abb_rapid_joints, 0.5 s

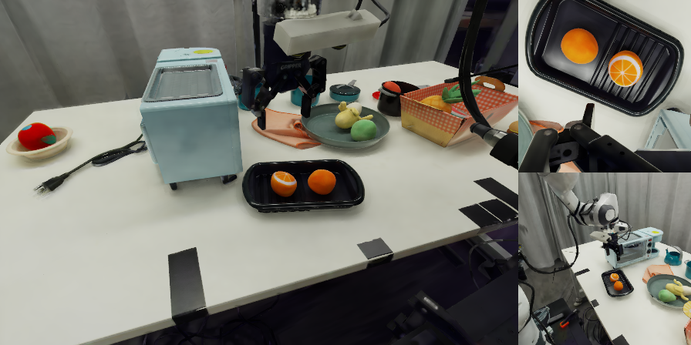R joints 17 7 2 -127 -1 136 18, 517 177 171, 2 0 -100, -4 100 0, 88. Camera 147 387 388, 73 -30 -62, -41 -91 -3
MoveAbsJ [17.1,6.9,2.0,-127.5,-1.5,136.4,18.3], vmax, fine, tool0;
g_MoveTo 88.4;

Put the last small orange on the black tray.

MoveAbsJ [17.0,6.4,2.1,-127.3,-1.0,134.8,17.4], vmax, fine, tool0;
g_MoveTo 88.0;
